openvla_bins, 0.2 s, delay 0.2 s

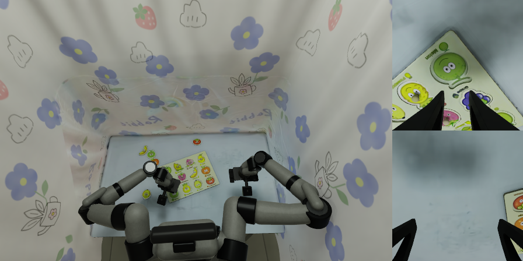R 232 250 1203, 2 51 86, -100 5 -1, 89. L -133 313 1260, 4 52 86, -95 -25 20, 26. Camera 1299, -2 -52 -85

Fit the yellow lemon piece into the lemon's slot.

128 128 128 128 128 128 253 99 134 127 128 122 116 77
